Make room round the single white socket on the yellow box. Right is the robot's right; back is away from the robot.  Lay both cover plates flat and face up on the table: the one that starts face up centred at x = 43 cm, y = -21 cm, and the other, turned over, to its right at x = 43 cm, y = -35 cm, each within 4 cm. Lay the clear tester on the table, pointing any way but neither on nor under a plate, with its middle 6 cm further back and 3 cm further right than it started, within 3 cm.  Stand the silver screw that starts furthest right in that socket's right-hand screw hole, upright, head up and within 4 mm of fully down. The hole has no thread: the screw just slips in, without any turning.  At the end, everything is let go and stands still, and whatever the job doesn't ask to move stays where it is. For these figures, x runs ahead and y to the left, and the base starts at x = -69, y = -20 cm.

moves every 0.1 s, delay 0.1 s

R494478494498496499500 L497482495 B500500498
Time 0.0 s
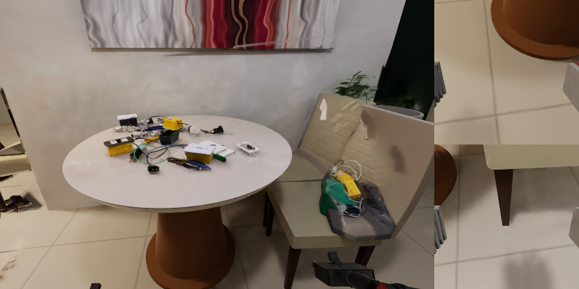C522 R601675385500565576600500499070e604639259 L405689368501566575600499499070e399642241 E500523

R484453490495492498500 L494460492
R483443490495491497500 L492455490
R484447488495491497500 L492455490
R484446488495491498500 L492455490
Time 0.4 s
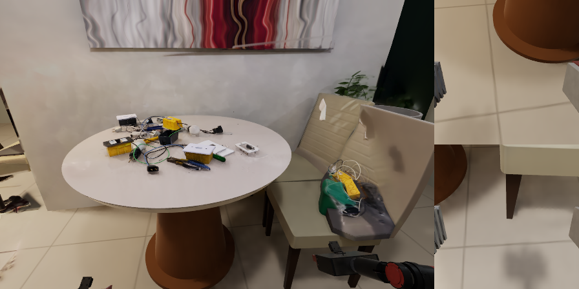C522 R595655380494571570599497511070e606636268 L402673364501566575600498500070e395641240 E500523

R483446488495491498500 L493456490
R484444490496491497500 L493455491
R484444488495491497500 L493455492
R483444488495491498500 L493453494
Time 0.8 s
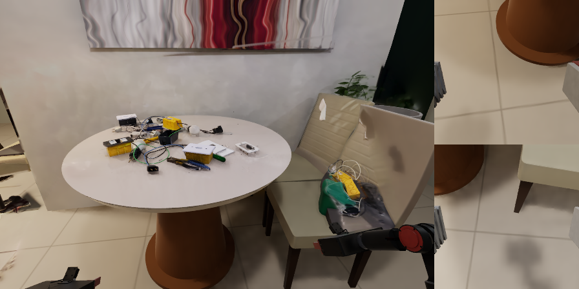C522 R590635375489577563597495523070e608629281 L400658360501566575600498500070e391640242 E500523

R484445489495491498500 L493454496
R484446488495491497500 L493454497
R484443489496491497500 L494453499
R484444488495491497500 L494452500
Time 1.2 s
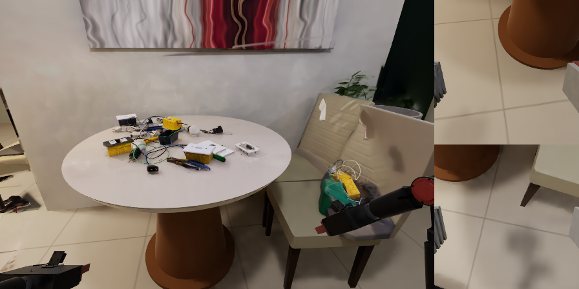C522 R583609369484583553593494537070e606610302 L397637357502567575600498499070e386637254 E500523

R484444488495491497500 L493453501
R484444487496491497500 L493452504
R484449486499491498500 L494453504
R490468492497495499500 L497470502
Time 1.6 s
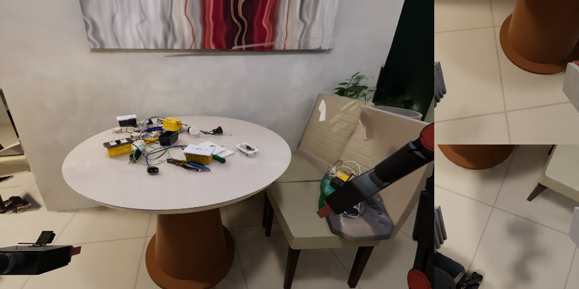C522 R578588364481586547586492550070e597593313 L395619358502566575600498499070e383631267 E500523

R486471491499496501500e463470498 L497470504
R492475494499497499500e476472498 L498478502e506478497
R496485498495499499500 L498489501e509486487
R492476494500496499500 L497477502
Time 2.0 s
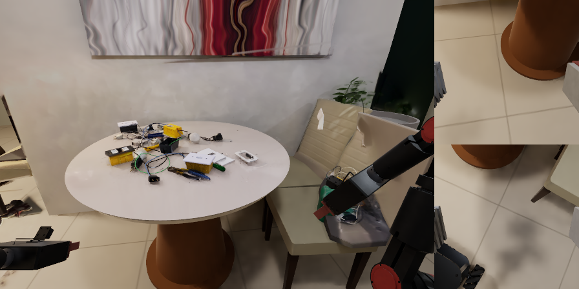C523 R572592360479589541584495554070e580593312 L391623357502565576600498499070e381633266 E500523

R492476494500496499500 L497477502
R497485499496498498500 L499488502
R493476494500496499500 L498477503
R493475494500496499500 L497477503
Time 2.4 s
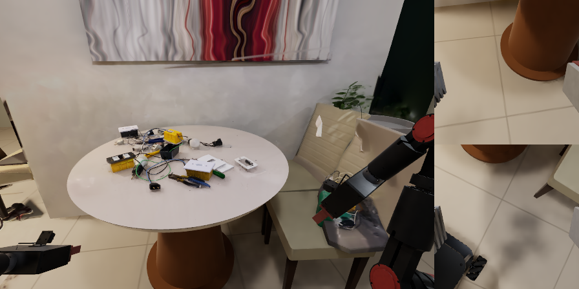C522 R573592360479590538581495558070e583591314 L393624359501567574600498500070e385633264 E500523

R497485499496498498500 L499489501
R492476493501496500500e491477499 L498478502
R492475494500496499500e489475499 L497478503
R496485499496499498500 L498487502
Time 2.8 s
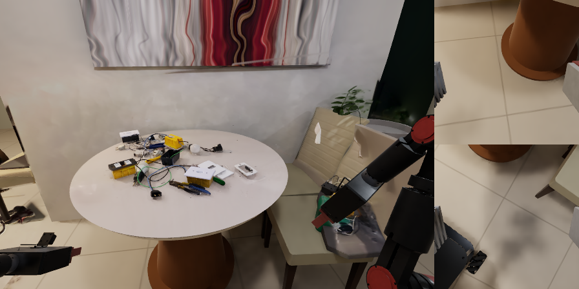C523 R571596355478591536579495561070e581595310 L393629359502566575600498498070e385637262 E500523

R492476493500497500500 L498476503e504479502
R493476494499496499500 L498478503e506478499
R497485500496498498500 L499489501
R493476494500496500500 L497477502
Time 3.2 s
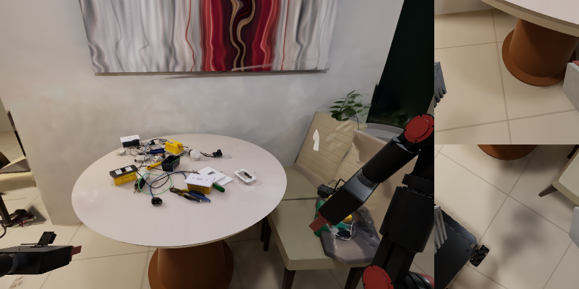C523 R567597353478592532577496564070e577594310 L391631360502565576600498499070e384637261 E500523

R493476493499496499500 L497477503
R496485498496498498500 L499488502
R492476494501496499500 L498477503
R493475494500496499500 L497478503
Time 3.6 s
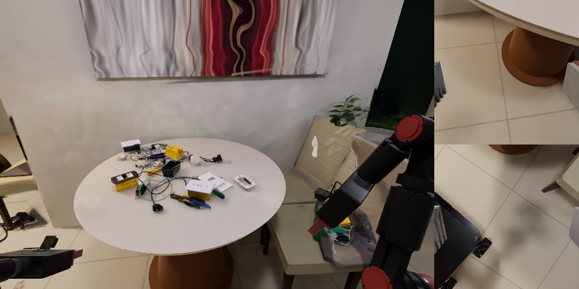C522 R559597352478594528574497567070e570593310 L384633360502566575600498499070e378636257 E500523

R497484499496498498500 L498488502
R493477494500496499500e489476498 L497478502
R493476494499496499500e488474498 L498477503
R496485499496499498500 L499488502
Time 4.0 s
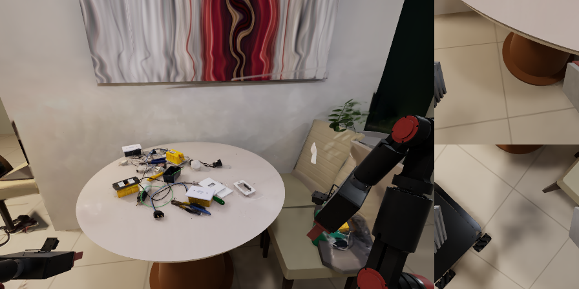C522 R562592352478595524569498572070e573588313 L388629365501565576600498500070e384632259 E500523

R492476493501496500500 L497477503
R493476494499496499500 L498478503
R497485500496498498500 L499489502
R493476493501496500500 L497476503
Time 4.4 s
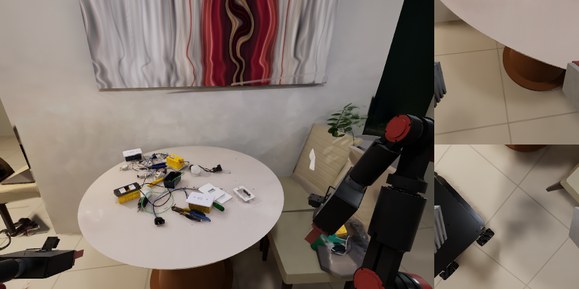C523 R561599347479596520567500574070e571592309 L388638363502566575600498499070e384636256 E500523

R493475494499496499500 L497476503
R497485500496498497500 L499488502
R499493501 L499497499e506492493
R499496500 L499496500e505498499
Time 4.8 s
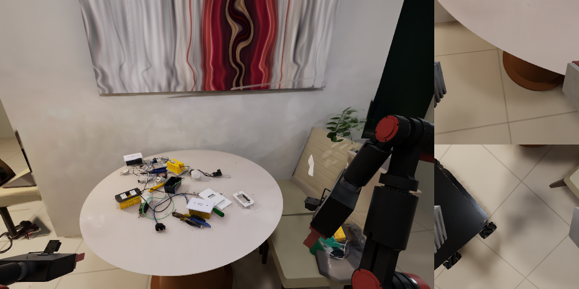C523 R558601350480597516565501576070e570593312 L386641367502566575600498499070e383638257 E500523

R499498500 L500497501
R498498500 L500496501
L500498500
hold
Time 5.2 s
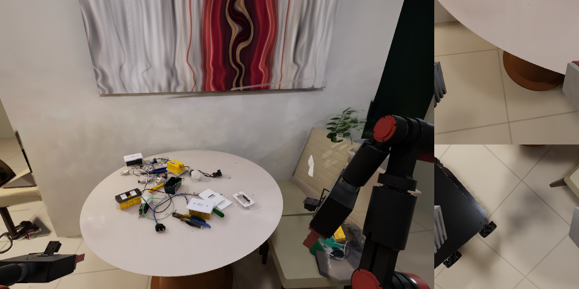C523 R558601350480597516564500577070e569593312 L386641367502566576600498499070e384639257 E500523

B505499502
B509498505
B514497506
B517496507
B518495508
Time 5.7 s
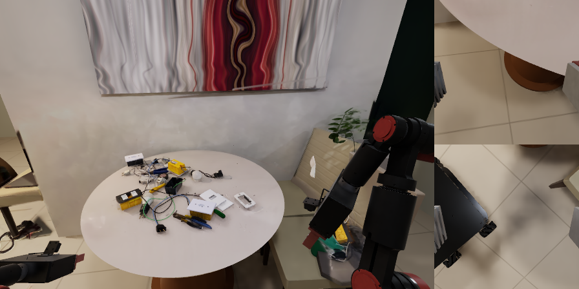C522 R561601348480597516564500577070e572593310 L389641365502566576600499499070e387639255 E500523

B518495508
B518495508
B518495508
B518495507
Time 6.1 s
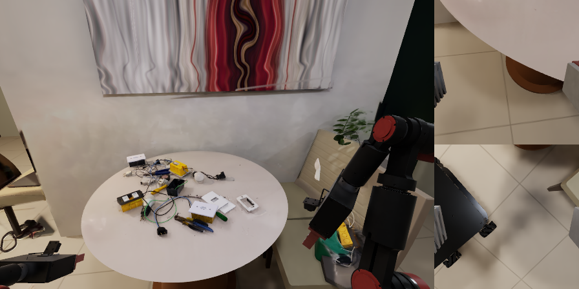C522 R558602348480597516564500577070e570594310 L386642363501566576600499500070e385639254 E500523

B518495507
B518495508
B518495508
B518495508
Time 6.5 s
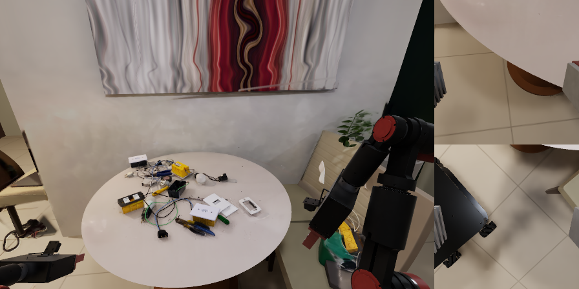C523 R557605344480597516564500577070e569597307 L386645362502566576600499499070e384643252 E500523

B518495508
B518495508
B518495507
B518495508
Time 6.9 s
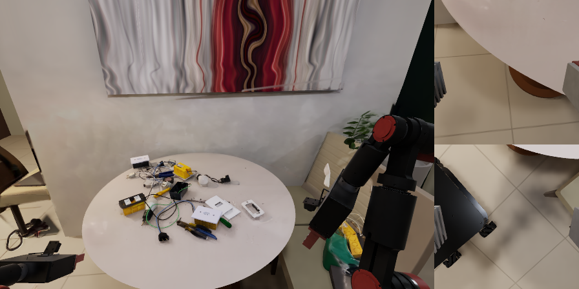C523 R555603344480597516563500577070e567595306 L383643359501566576600499500070e383640249 E500523

B518495508
B518495508
B518495508
B518495508
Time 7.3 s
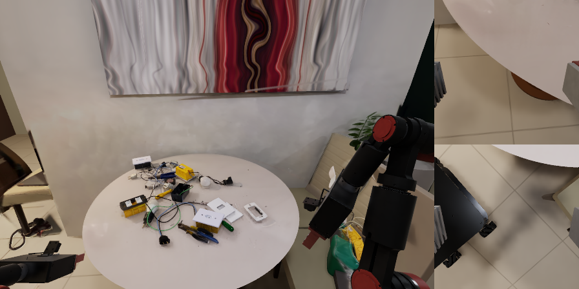C522 R561601349480597516564500577070e573593312 L390641367502566576600499499070e388638257 E500523

B518495508
B518495508
B518495507
B518494507
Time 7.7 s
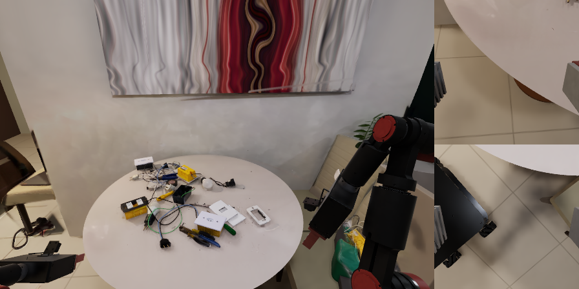C523 R561599348480597516564500577070e572591311 L389639364501566576600499499070e387636255 E500523

B518494508
B518495508
B518495508
B518495508
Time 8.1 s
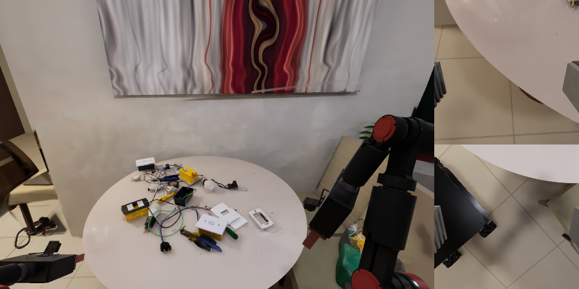C523 R559603348480597516564500577070e571595310 L387643364501566576600499499070e386641254 E500523

B518495508
B517495507
B517495507
B517495508
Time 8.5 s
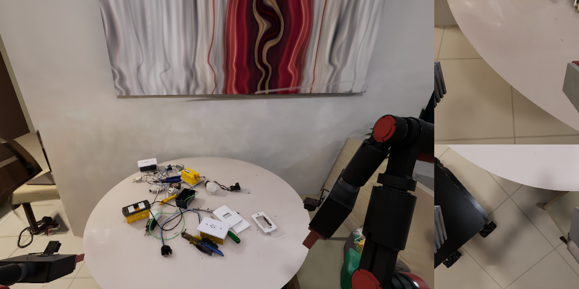C522 R561601348480597516564500577070e572593311 L389641365501566576600499499070e387639255 E500523

B518495508
B518495508
B518495508
B518495508
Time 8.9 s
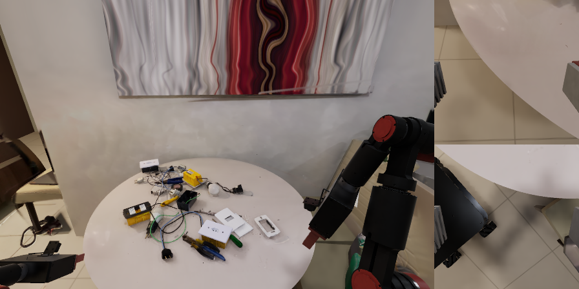C523 R558605346480597516563500578070e570597309 L386645361501566576600499500070e386642251 E500523

B518495508
B518495508
B518495508
B518495508
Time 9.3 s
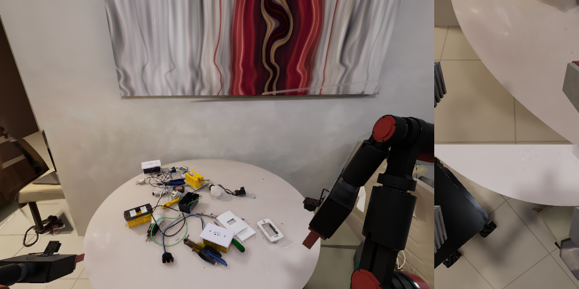C523 R558602347480597516564500576070e570594310 L386641365502566576600499499070e384639256 E500523

B518495507
B518495507
B518494508
B518494508
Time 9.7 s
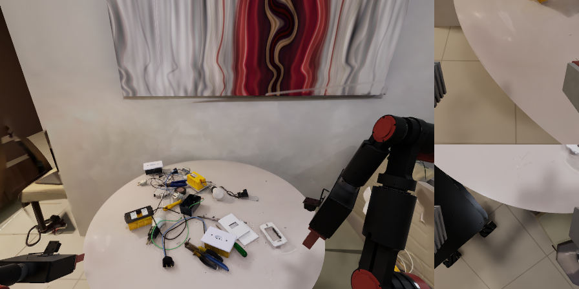C523 R559600349480597516563500577070e571592311 L387640364501566576600499500070e387637254 E500523

B518494508
B518495508
B517495508
B517495508
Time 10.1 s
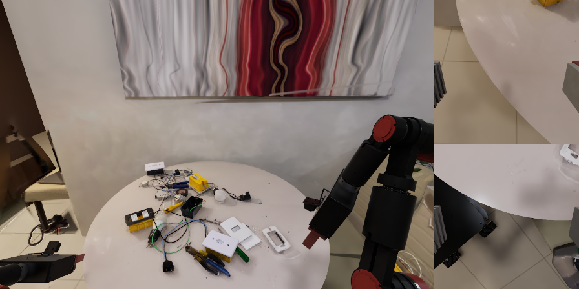C522 R555601350480597516564500577070e566593312 L383641366501566576600499499070e382638256 E500523

B517495508
B518495507
B518495507
B518495508
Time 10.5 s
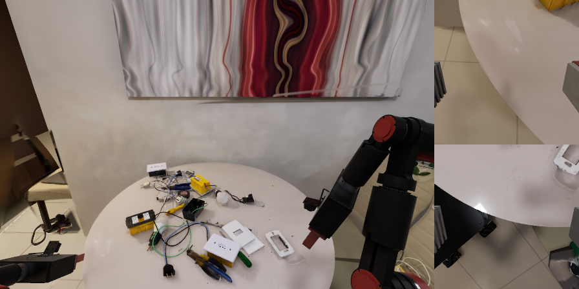C522 R564598347480597516563500577070e576590310 L392638362501566576600499500070e391635252 E500523

B518495508
B518495508
B518495508
B518495508
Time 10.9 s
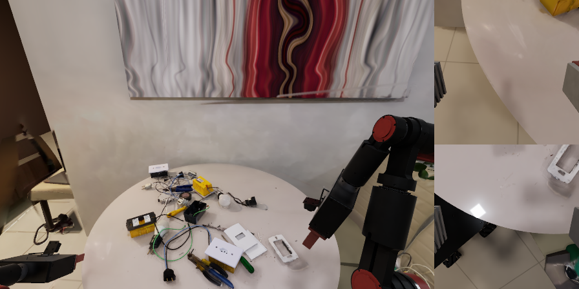C523 R559603348480597516564500577070e570595310 L387642364502566576600499499070e385640255 E500523

B518495508
B517495508
B517495507
B517495507
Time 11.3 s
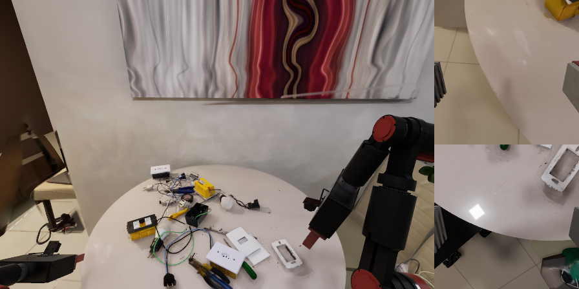C523 R557602347480597516564500577070e568594309 L385641364502566576600499499070e383639254 E500523

B518495508
B518495508
B518495508
B518495508
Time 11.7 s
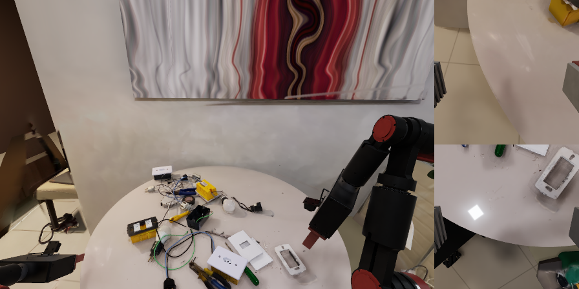C523 R557598348480597516564500577070e569590310 L385638364501566576600499499070e384636254 E500523

B518495508
B518495507
B518495507
B518495508
